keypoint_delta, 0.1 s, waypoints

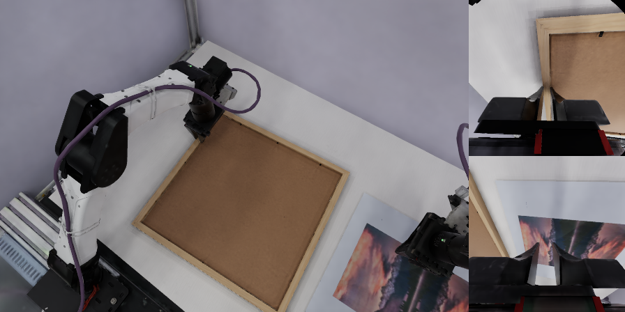R 389 692 111, 2 94 34, 83 17 -53, 31. L -94 730 436, 3 98 19, 83 8 -55, 16. Camera 756, 0 89 45, 100 0 0

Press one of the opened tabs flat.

R453483548499491518505496513 L504516495496500494522505477
